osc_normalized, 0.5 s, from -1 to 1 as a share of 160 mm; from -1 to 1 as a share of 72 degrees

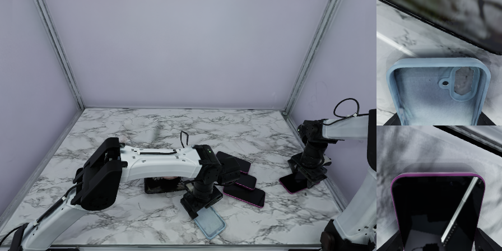R 278 -451 16, -3 -11 -99, -94 -34 6, 71. L 154 -53 18, 0 0 -100, 59 -81 0, 74. Camera -175 0 652, 77 -1 -64, 0 -100 2

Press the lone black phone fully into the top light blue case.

[-0.123, 0.251, 0.283, 0.001, 0.014, 0.166, -0.23, -0.003, 0.030, 0.064, 0.015, 0.002, -0.004, -1.00]
